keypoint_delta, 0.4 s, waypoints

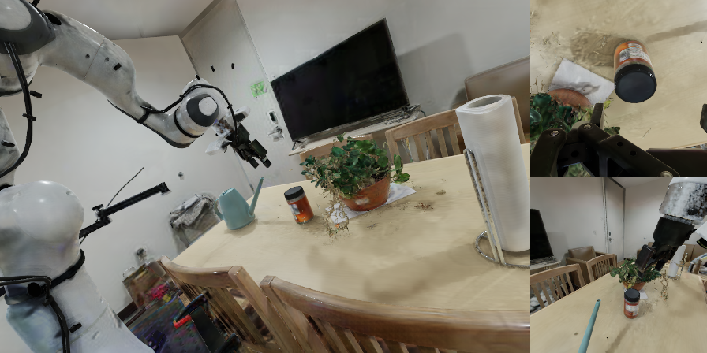R -80 166 865, 26 95 16, -52 0 85, 84. Camera 426, -10 22 97, 91 40 0

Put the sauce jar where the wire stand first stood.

done
